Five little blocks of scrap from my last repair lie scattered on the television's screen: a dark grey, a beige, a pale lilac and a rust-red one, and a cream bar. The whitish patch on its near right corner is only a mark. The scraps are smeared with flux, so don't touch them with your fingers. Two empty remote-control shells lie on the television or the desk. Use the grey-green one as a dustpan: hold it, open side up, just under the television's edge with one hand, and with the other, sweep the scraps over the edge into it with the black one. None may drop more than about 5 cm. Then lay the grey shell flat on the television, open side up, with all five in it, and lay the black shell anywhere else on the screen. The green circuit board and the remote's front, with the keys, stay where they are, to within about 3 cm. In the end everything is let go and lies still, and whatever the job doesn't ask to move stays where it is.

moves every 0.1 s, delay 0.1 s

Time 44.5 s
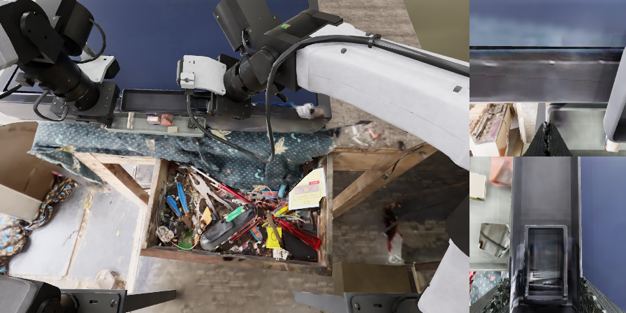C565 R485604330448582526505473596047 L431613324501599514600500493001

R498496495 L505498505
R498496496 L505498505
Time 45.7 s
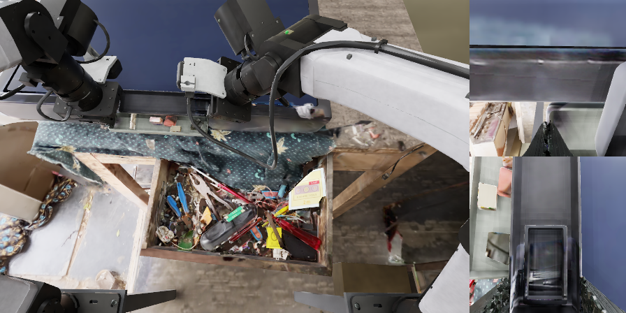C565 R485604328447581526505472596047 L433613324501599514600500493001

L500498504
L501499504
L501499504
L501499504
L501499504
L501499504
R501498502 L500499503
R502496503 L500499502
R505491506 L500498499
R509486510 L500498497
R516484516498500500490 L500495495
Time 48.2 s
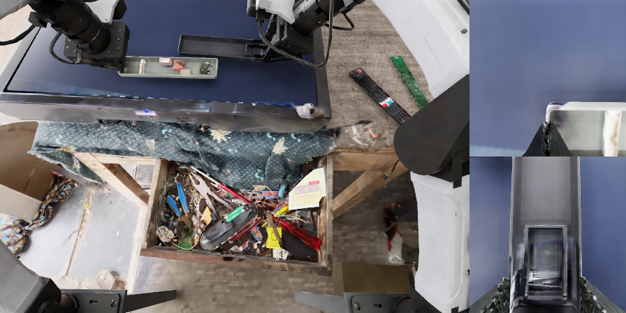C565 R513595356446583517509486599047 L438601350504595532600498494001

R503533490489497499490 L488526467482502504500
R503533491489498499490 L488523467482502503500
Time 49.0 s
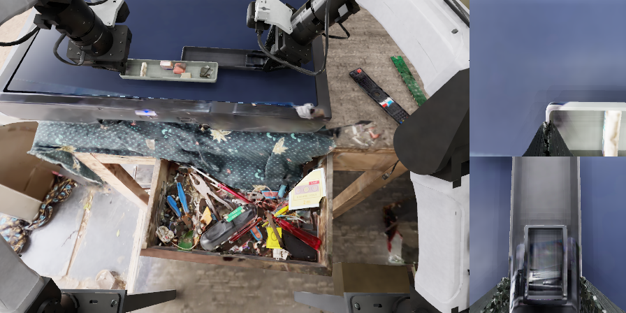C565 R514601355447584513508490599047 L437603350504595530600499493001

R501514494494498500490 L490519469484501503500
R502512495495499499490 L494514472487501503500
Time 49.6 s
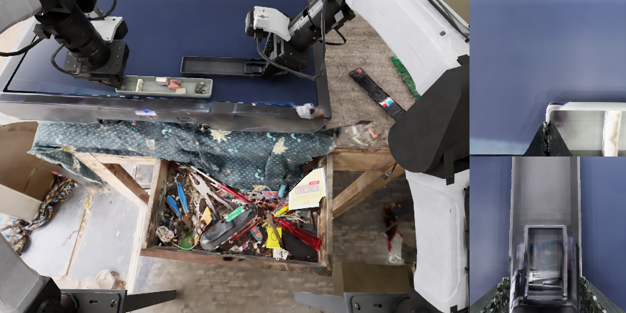C565 R513604353447584508506495600047 L434608344501598519600500494001

R502498501 L500498494
R501498501 L500498494
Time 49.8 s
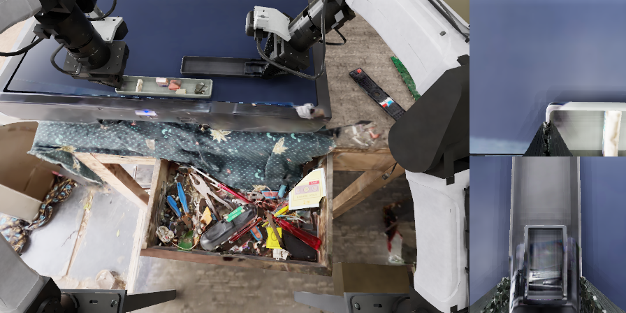C565 R513604353447584508506495600047 L434608344501598519600500494001

R501498501 L500498494
L500498495
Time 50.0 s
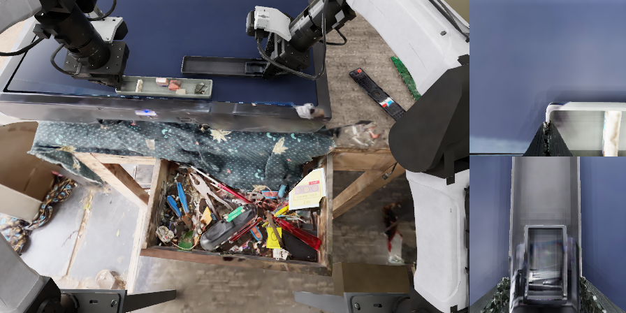C565 R514604353447584508506495600047 L434608344501598518600500494001

L500498496
L500498498
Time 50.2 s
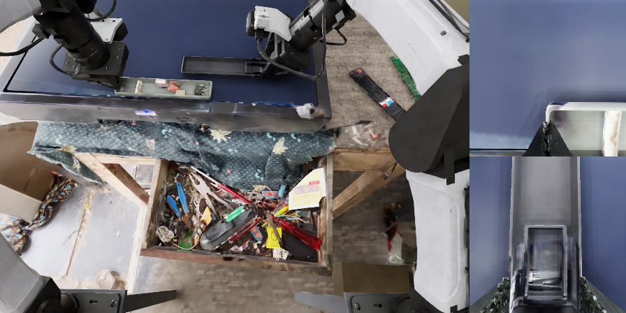C565 R514604353447584508506495600047 L434608343501599517600500494001

hold
L500499502
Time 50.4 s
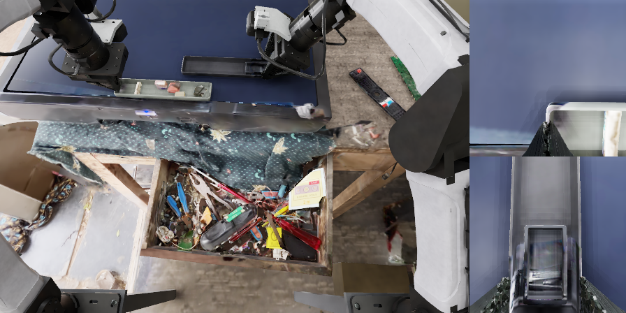C565 R514604353447584508506495600047 L434608342501599516600500494001

L500499502
L500499503
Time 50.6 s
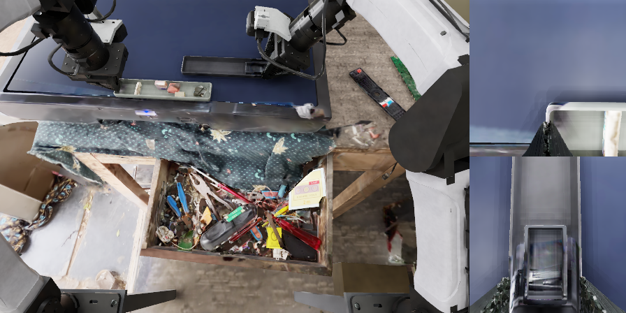C565 R514604353447584508506495600047 L434608342501599516600500494001

L501499503
L500499503
L500499503
L500499502
R500498500500500500518 L501499502501500500514
R500499500500500500518 L501499502501500500509
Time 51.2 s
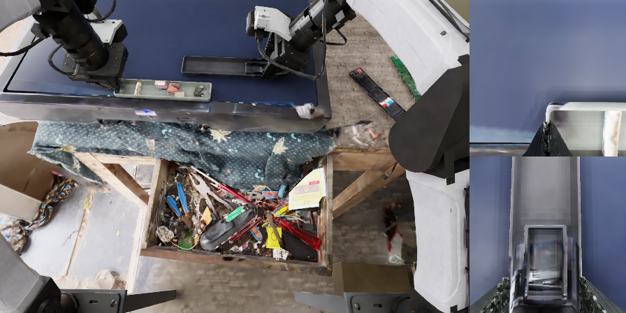C565 R514604353447584508506495600047 L434608342501599515600500494002

R500499500500500500517 L500499503502500500506
L501499504
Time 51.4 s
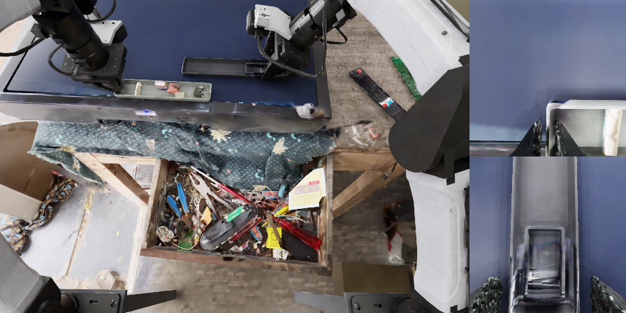C565 R514604354447584508506494600063 L434608341501599515600500494011

L501499504
L501499504
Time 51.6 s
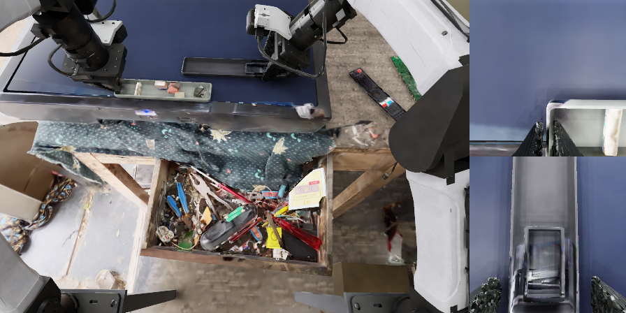C565 R514604353447584508506494600064 L434608341501599515600500494010

L501499503
L500499503
L500499503
L500499502
hold
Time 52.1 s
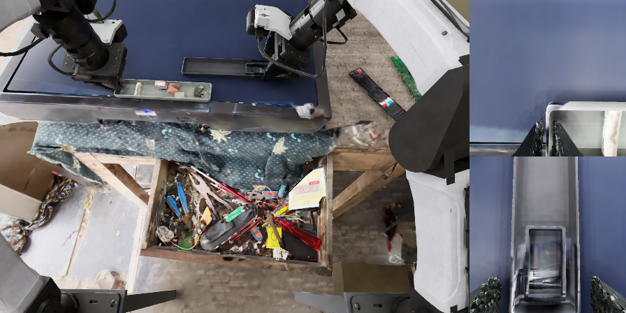C565 R514604353447584508506495600064 L434608342501599516600500494010

R501498500 L500496500
R501495500 L500493499
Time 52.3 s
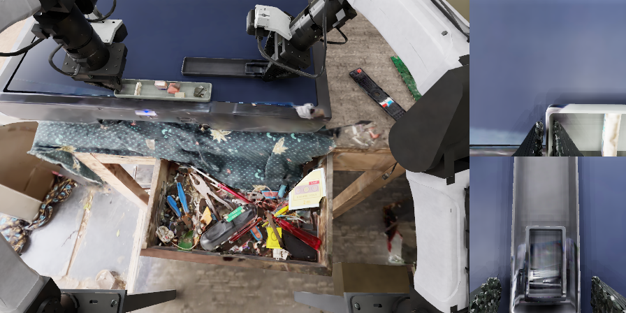C565 R514604353447584508506495600064 L434608342501599516600500494010

R504488500502500500500 L500485498
R505485499 L500477498
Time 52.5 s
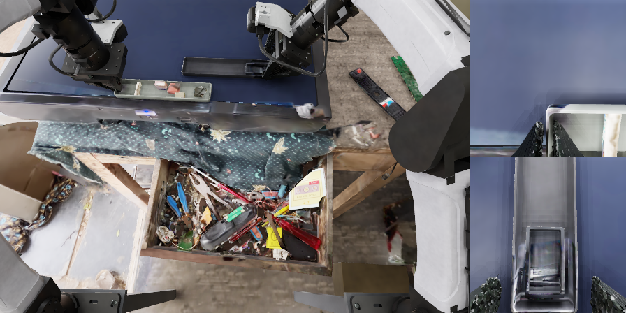C565 R514602354447584509506494600064 L434608342501599516600500494010

R510481496502501499500 L497467495
R512473494503502499500 L495462490
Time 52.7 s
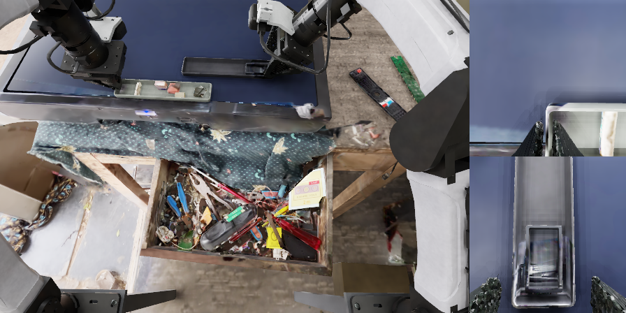C565 R515600354446584509507493600064 L434606343501598517600500494010

R522469485501508499500 L485462475500500500500
R530458477500513500500 L477459463501500500500
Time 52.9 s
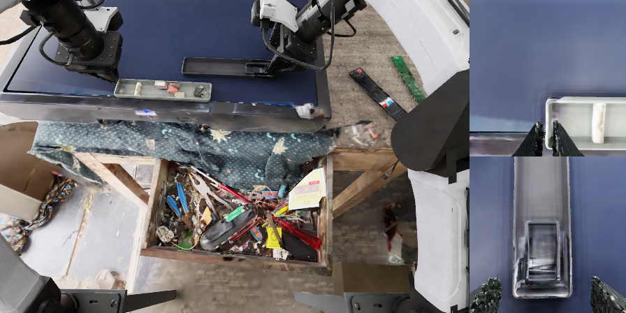C565 R516600353447584509508495600064 L434602343501598519600500494010

R537449470500519500500 L470457453502500500500
R539444473502522501500 L465461448501500500500
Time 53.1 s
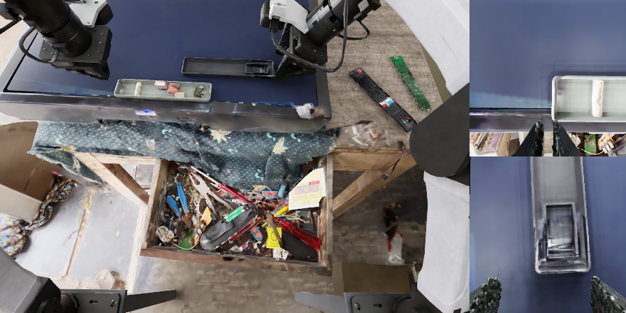C565 R521596348448585508514499599064 L431595339501598522600500494010

R532456480503519500500 L471474456
R524470488503516500500 L480486465497501500500
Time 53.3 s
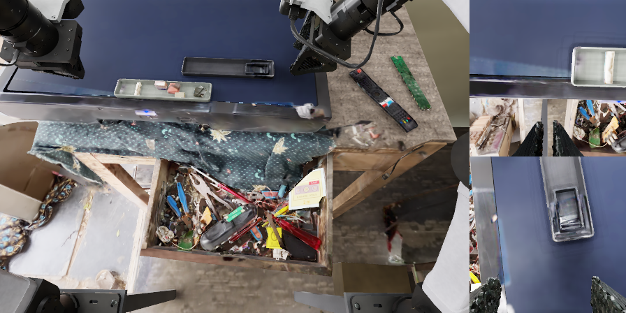C565 R527587342449585513524500597064 L425587332500597526600501496010

R513486496502510499500 L491498478495502500500
R506495500502506499500 L497503485495502499500
